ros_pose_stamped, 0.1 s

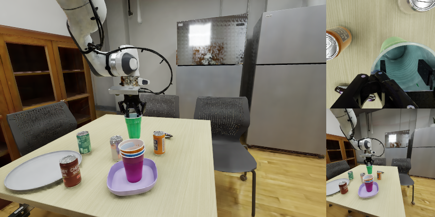R 698 5 158, -1 0 -100, 0 100 0, 52. Camera 1 -323 420, 94 23 -26, 23 -97 -3
pose: {position: {x: 0.6984, y: 0.0046, z: 0.1583}, orientation: {x: 0.001, y: -1.000, z: 0.000, w: 0.006}}
gripper: {position: 0.0520}

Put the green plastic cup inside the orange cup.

pose: {position: {x: 0.7015, y: 0.0061, z: 0.1572}, orientation: {x: 0.002, y: -1.000, z: -0.001, w: 0.004}}
gripper: {position: 0.0525}
